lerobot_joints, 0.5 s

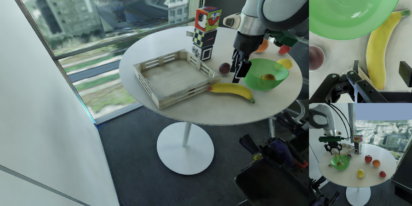R joints 5 1 4 -145 2 146 -42, 454 74 82, -1 0 -100, -78 63 1, 66. Camera 162 535 449, 63 -26 -73, -45 -89 -7
{"j1.pos": 5.3, "j2.pos": 1.1, "j3.pos": 3.7, "j4.pos": -144.6, "j5.pos": 1.9, "j6.pos": 146.1, "j7.pos": -42.3, "grip.pos": 75}

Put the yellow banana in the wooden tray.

{"j1.pos": 6.1, "j2.pos": 0.3, "j3.pos": 3.0, "j4.pos": -146.2, "j5.pos": 1.6, "j6.pos": 147.5, "j7.pos": -42.0, "grip.pos": 75}
